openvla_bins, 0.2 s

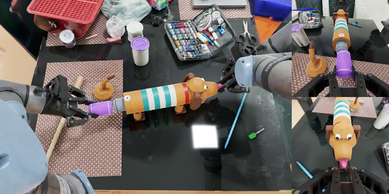R 251 -34 897, -55 48 68, -18 -86 47, 20. L -168 42 865, 76 18 62, 17 86 -47, 42. Camera 854, -2 -48 -88

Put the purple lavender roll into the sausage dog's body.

128 128 128 128 128 128 0 128 128 128 128 128 128 6
